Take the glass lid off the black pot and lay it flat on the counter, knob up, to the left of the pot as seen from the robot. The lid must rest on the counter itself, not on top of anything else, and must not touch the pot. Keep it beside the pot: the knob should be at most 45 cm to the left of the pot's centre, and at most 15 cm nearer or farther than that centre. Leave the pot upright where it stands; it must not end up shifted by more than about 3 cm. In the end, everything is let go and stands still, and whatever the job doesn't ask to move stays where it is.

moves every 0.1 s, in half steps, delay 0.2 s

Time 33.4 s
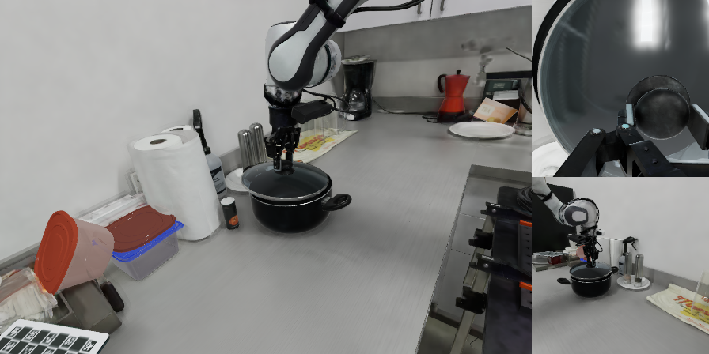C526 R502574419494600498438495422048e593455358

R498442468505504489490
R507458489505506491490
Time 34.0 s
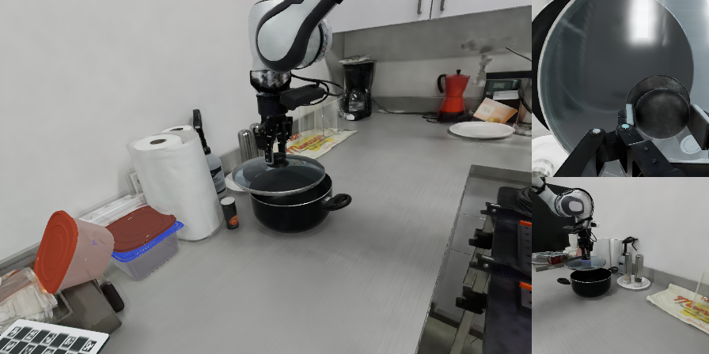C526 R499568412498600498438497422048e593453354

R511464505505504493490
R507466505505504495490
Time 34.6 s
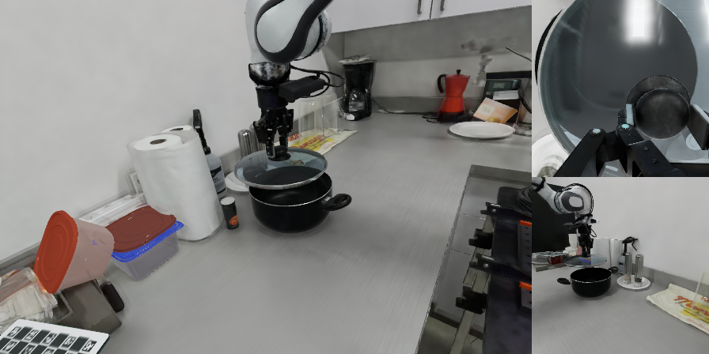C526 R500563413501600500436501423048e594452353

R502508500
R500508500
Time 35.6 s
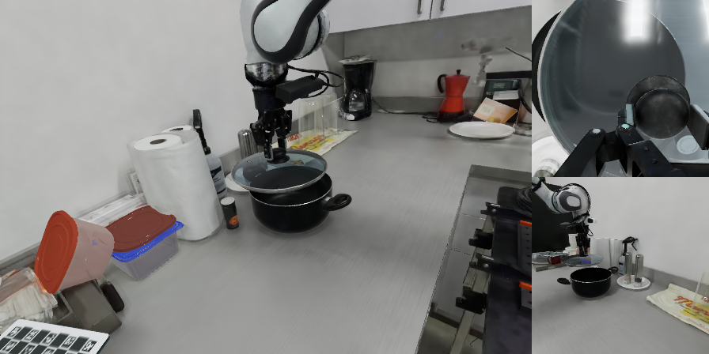C526 R497564404502600500436502423048e593451350

R440498344
R446508348
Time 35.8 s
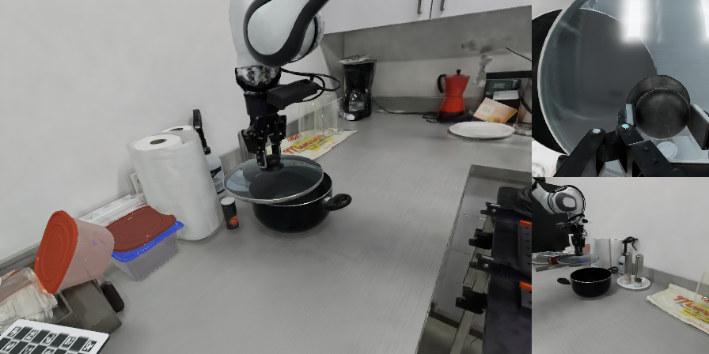C526 R492565393503600500436502423048e591451347

R449516357
R453532375
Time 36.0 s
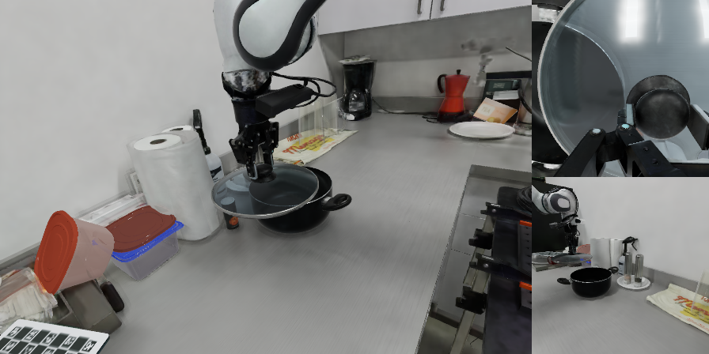C526 R489565383503600500437502423048e590451344

R453544392
R456562414
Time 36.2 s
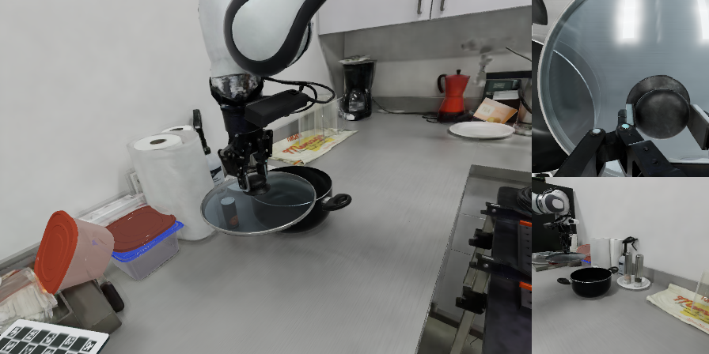C526 R485566369503600500437502423048e589452340

R460574429
R464586447
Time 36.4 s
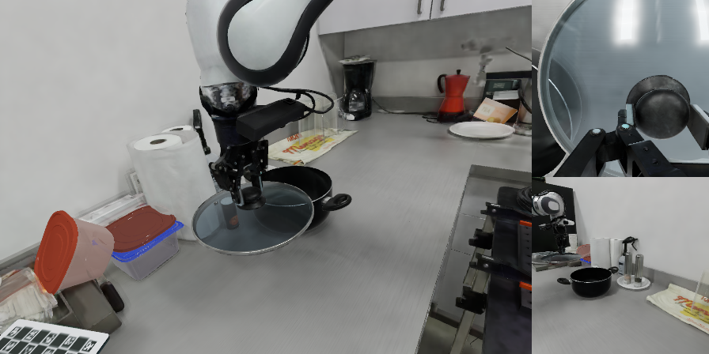C526 R482569361503600501437502423048e587453338

R465592457
R469604472
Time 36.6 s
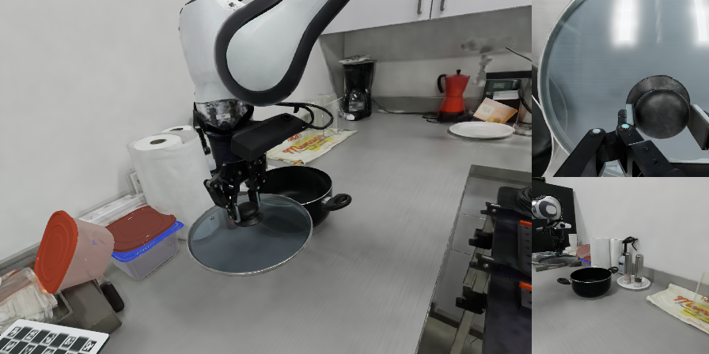C526 R481575356503600501437503423048e584455336

R470614482
R473616491
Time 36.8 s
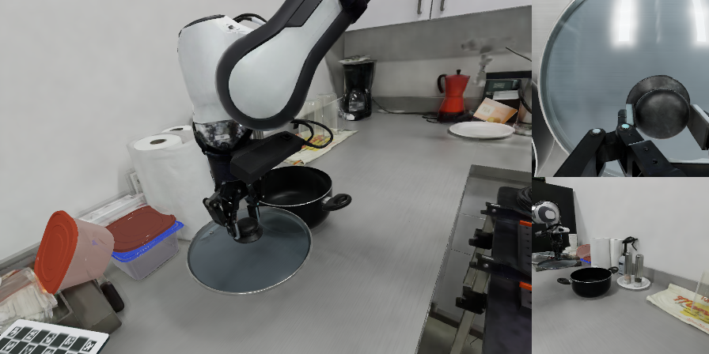C526 R480582353503600501437503423048e581458336

R474616497499500506490
R474600499499500506490
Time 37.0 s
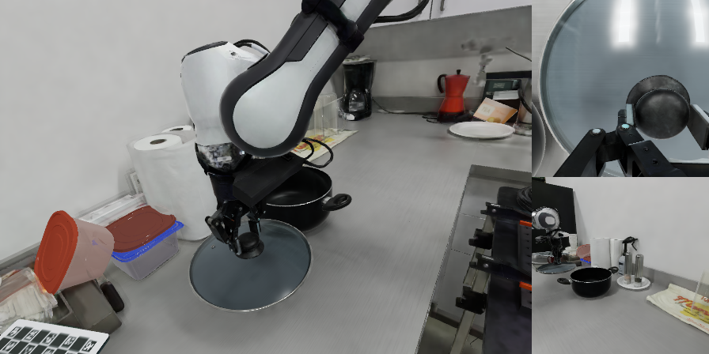C526 R480591352503600501437503423048e578462336

R474582499497500506490
R474560499497500506490
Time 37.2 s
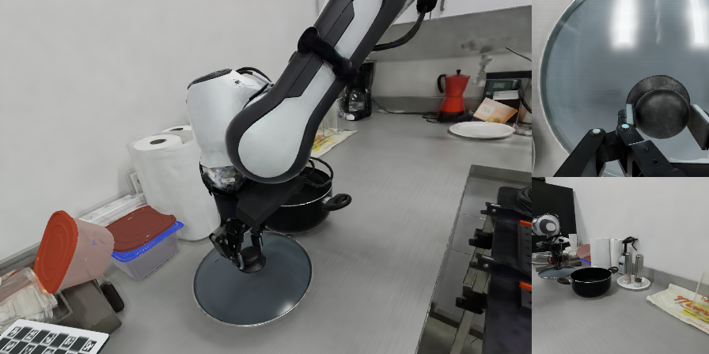C526 R480599352503600501437503423048e575466336

R474544499497502506490
R476532499497502506490
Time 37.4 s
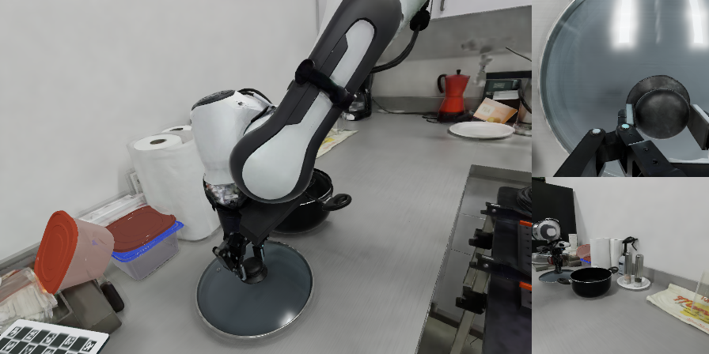C526 R480605352503600501437503423048e573470336

R478526499497502506490
R480518500497502506490
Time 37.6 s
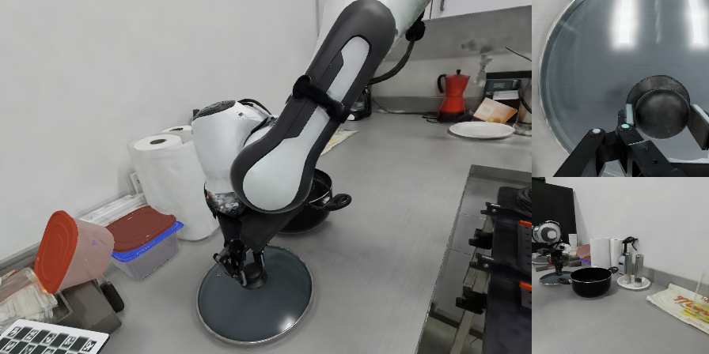C526 R479607352503600501437503423048e572471336

R480512500497502506490
R482510498497502506490
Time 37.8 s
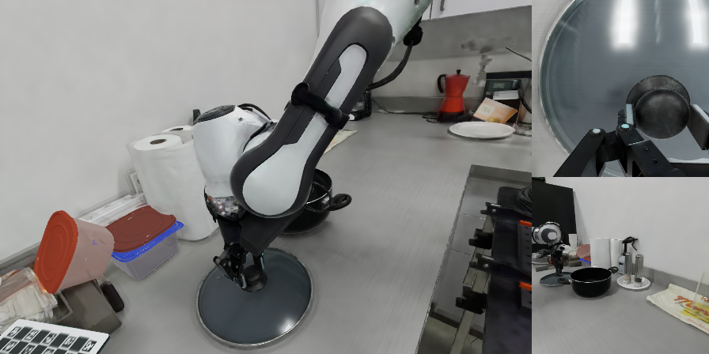C526 R479608352503600501437503423048e571472336

R484510498497502506490
R484510498497502506490
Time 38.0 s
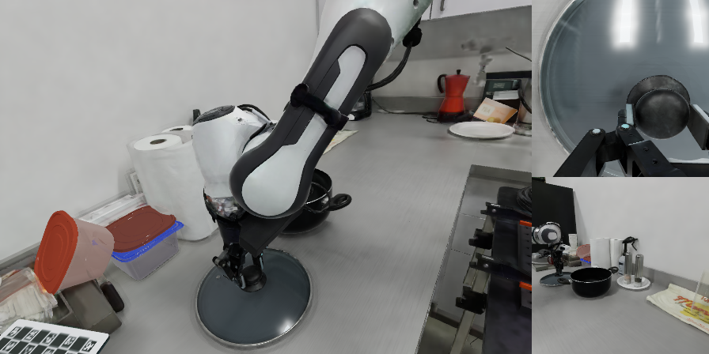C526 R479608352503600501437503423048e571472336

R486510498
R488510499
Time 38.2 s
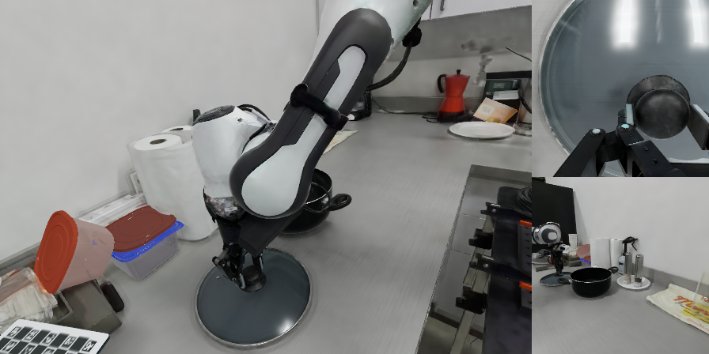C526 R478608352503600501437503423048e571473336

R490508499
R494508497
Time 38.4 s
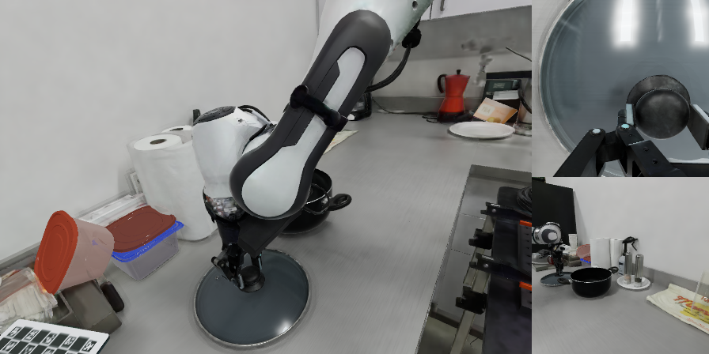C526 R478608352502600501436502423048e571473337

R496508498
R498508496
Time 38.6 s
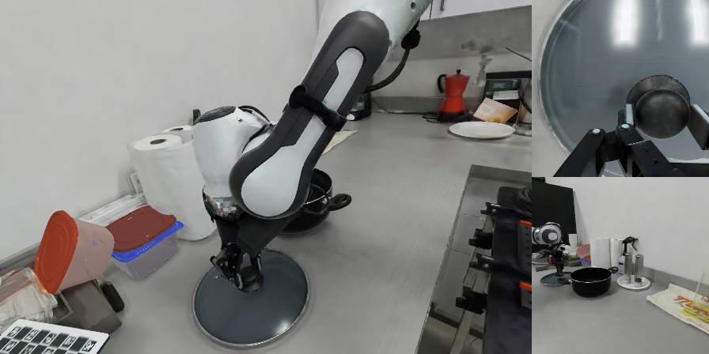C526 R477608352501600501436501423048e571473337

R498508496
R500508496
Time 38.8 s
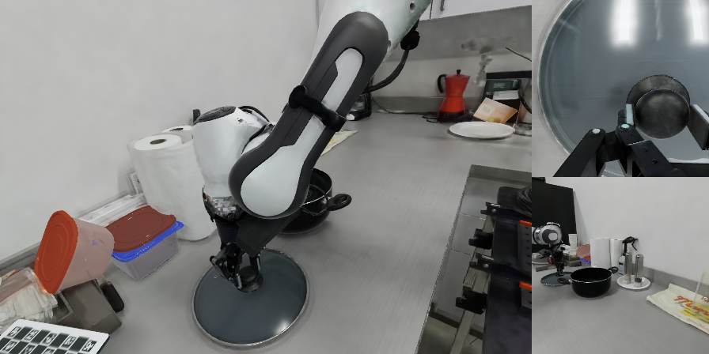C526 R477609352501600500436501423048e571473337

R502508498
R504508498
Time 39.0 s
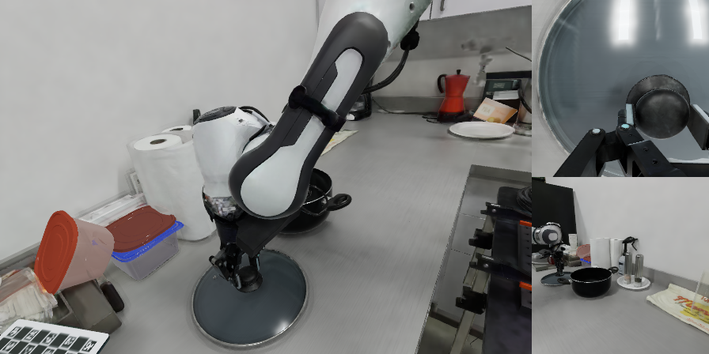C526 R476609352500600500436500423048e571473337

R504508498
R504506498500498498537
R504504498500498498537
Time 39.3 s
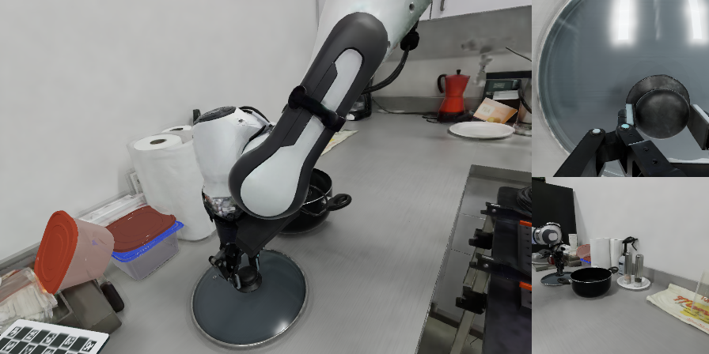C526 R476609352500600500436500423048e571473337

R504502498500498498537
R504496500500498498529
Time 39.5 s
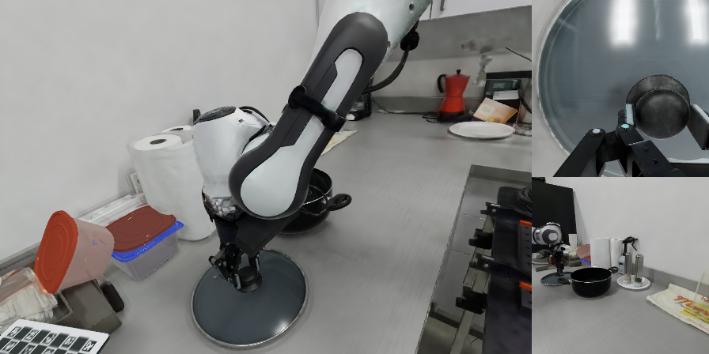C526 R476609352500600500436500423055e571474337

R506482503500498498520
R505470505500500498511
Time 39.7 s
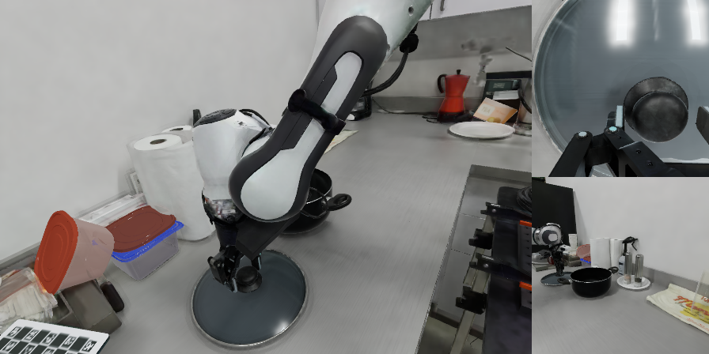C526 R476610351500600500436500423073e570474337

R510440503
R514412502
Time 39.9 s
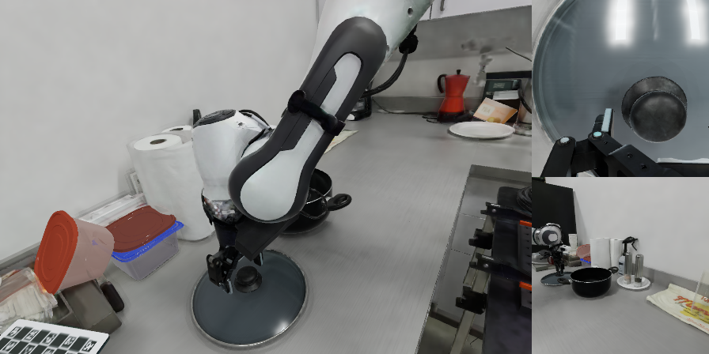C526 R475609351499600500436500423084e570474337

R520386500
R531368498501500494500
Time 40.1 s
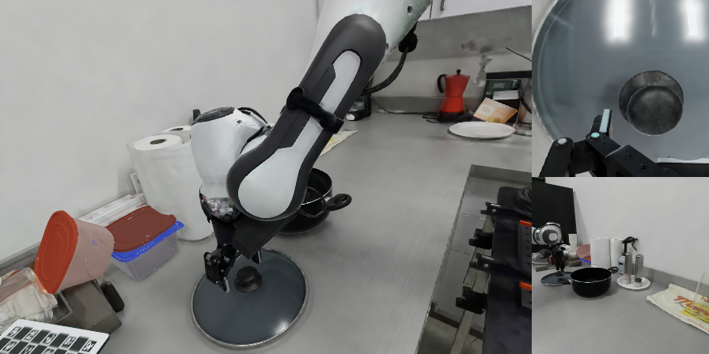C526 R474607352498600500436499423084e571473337

R541374493499498492500
R552390490499498490500
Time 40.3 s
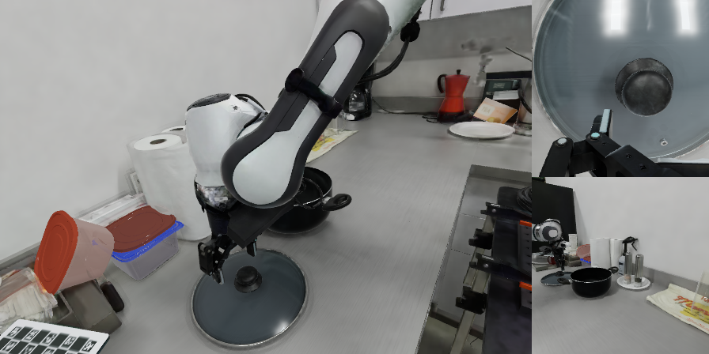C526 R472599352497600500436498423084e573469337

R556418489499498490500
R556442491499500490500
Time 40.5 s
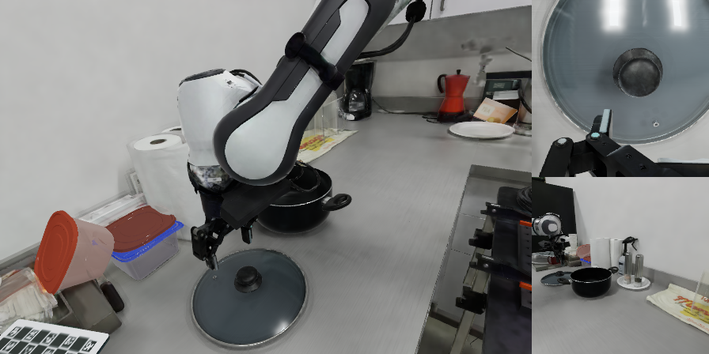C526 R472591351497600500436498423084e576465337

R553464492501500490500
R549476494501500490500
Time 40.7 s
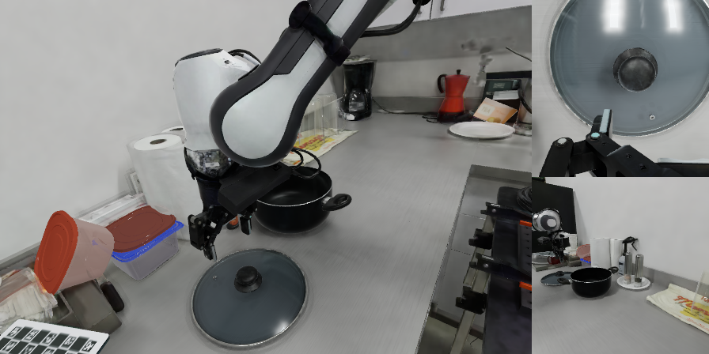C526 R472586351497600500436498423084e578463336

R545482495501500492500
R543482497501500492500
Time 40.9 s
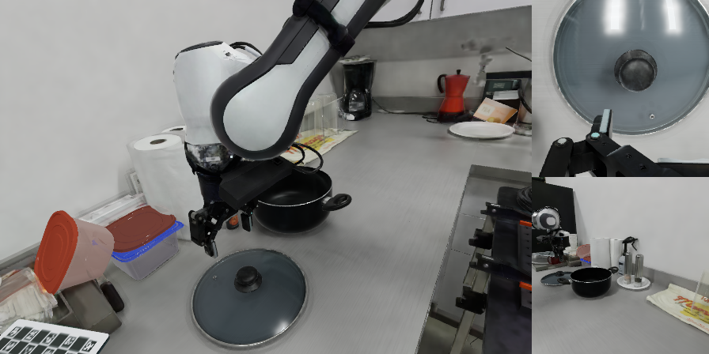C526 R473586351497600500436498423084e578462336

R541480497501500492500
R539480497501500492500
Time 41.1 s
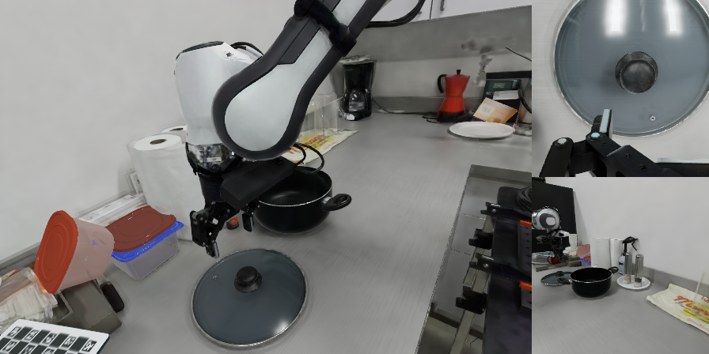C526 R474586351497600500436498423084e578462336

R534480498501500494500
R526484499
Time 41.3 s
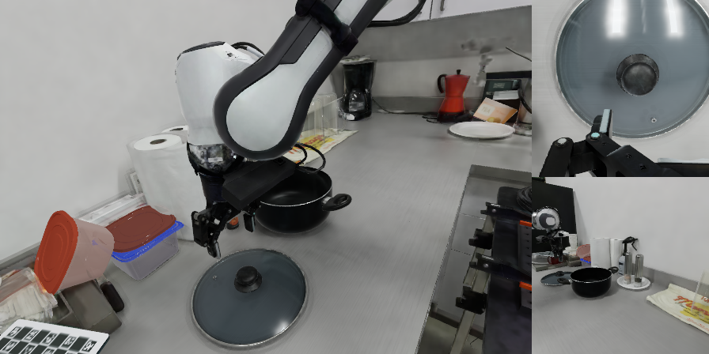C526 R475586350499600500436499423084e579461336

R516490502
R508498503
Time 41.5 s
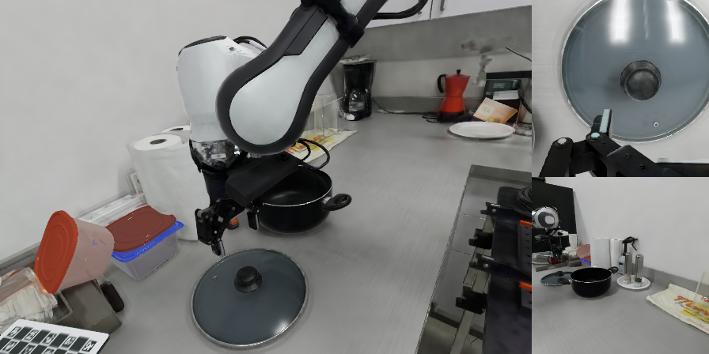C526 R478584350500600500436500423084e581459336

R500504502
R496506502
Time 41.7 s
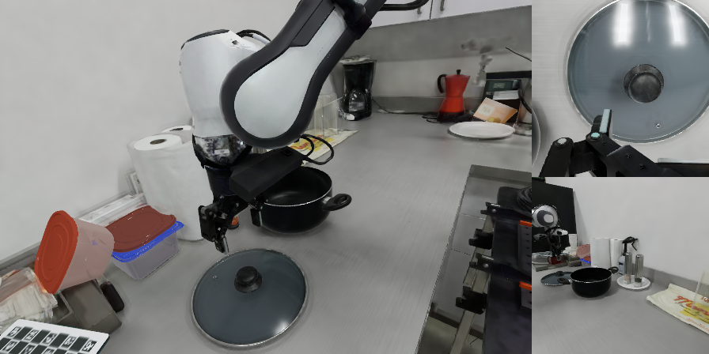C526 R479583350500600500436500423084e582458335

R494506501
R492504501
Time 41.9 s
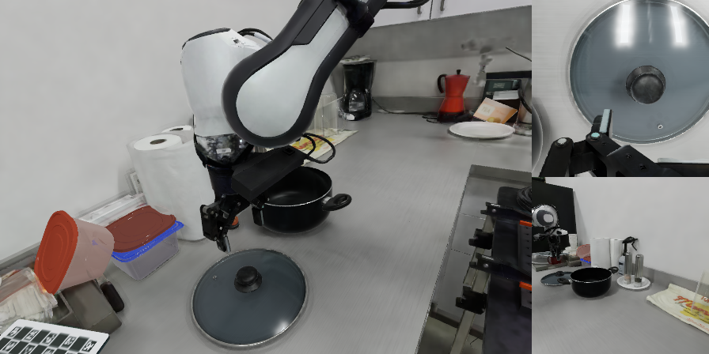C526 R480583350501600500436501423084e582458335

R492504501
R492504501
R492504499
R492504501
R492504501
R492504501
R492504501
R494502499
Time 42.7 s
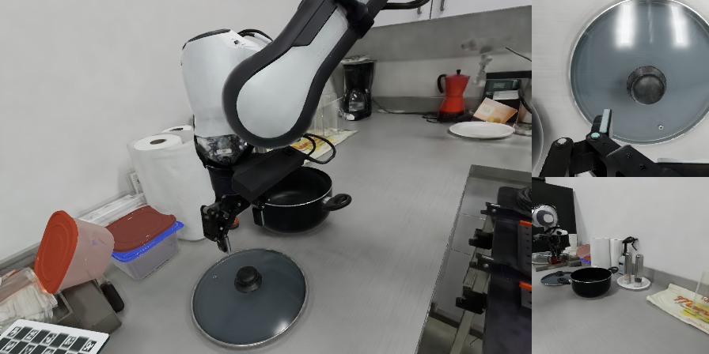C526 R479583350501600500436501423084e582458335

R494502499
hold
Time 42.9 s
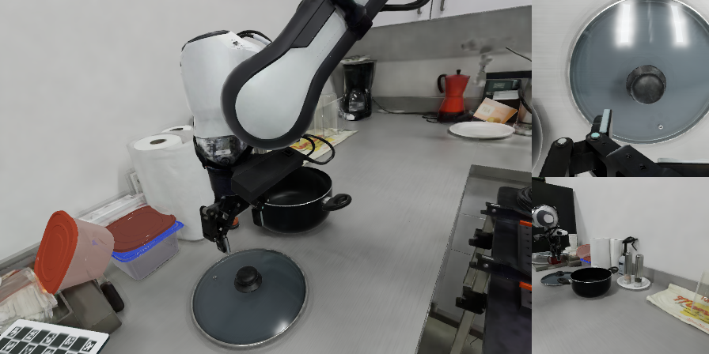C526 R479583350501600500436501423084e581458335

hold
hold
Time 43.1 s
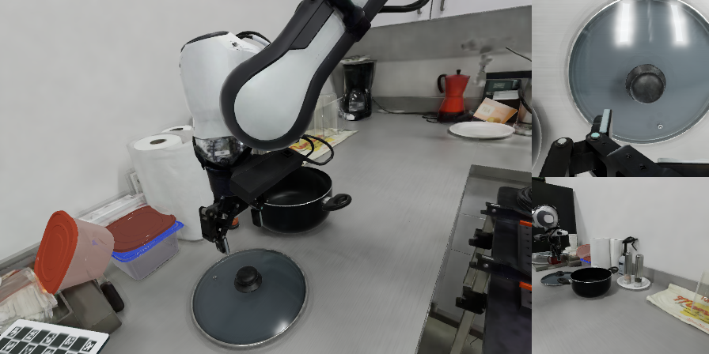C526 R479584350500600500436501423084e581458335

hold
hold
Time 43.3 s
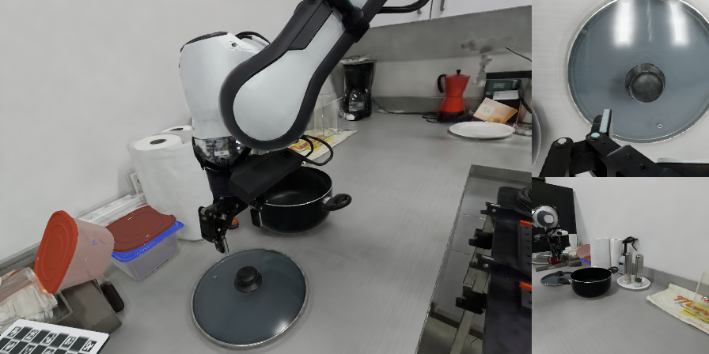C526 R478584350500600500436500423084e581459335

hold
hold
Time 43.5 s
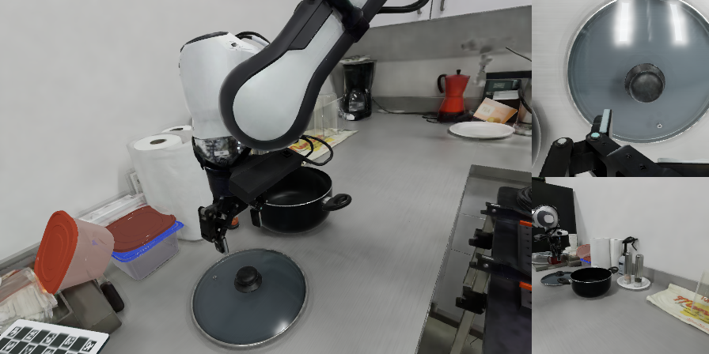C526 R478584350500600500436500423084e581459335

hold
hold
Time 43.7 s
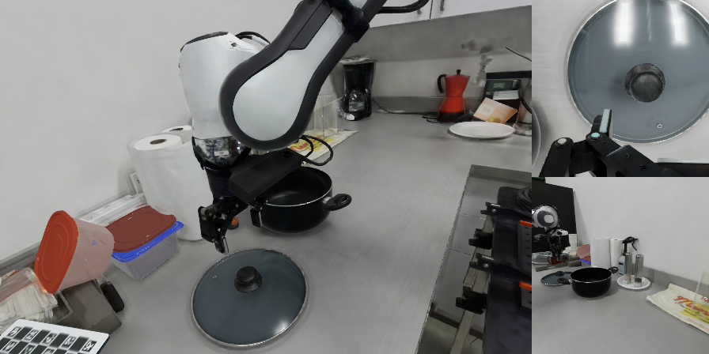C526 R478584350500600500436500423084e581459335

hold
hold
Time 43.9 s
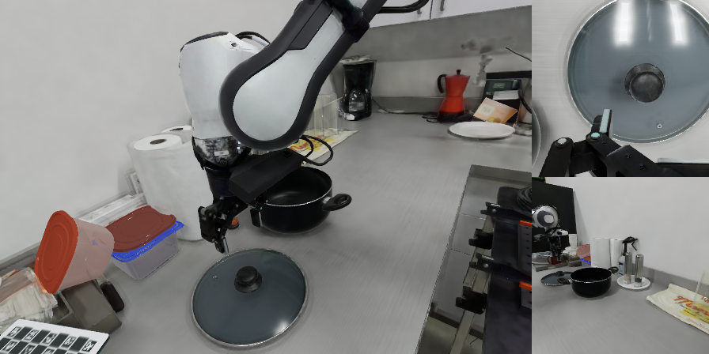C526 R478584350500600500436500423084e581459335

hold
hold
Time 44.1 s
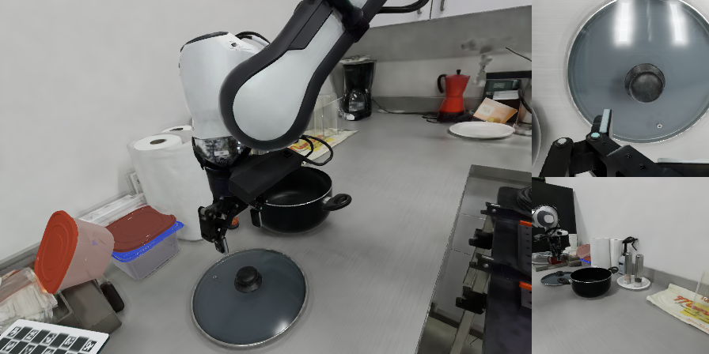C526 R478584350500600500436500423084e581459335

hold
hold
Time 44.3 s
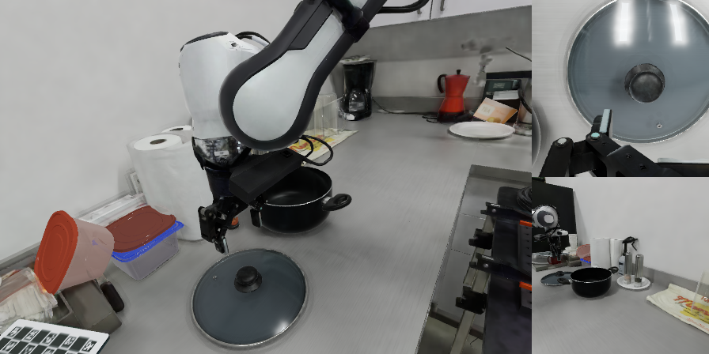C526 R478584350500600500436500423084e581459335

done
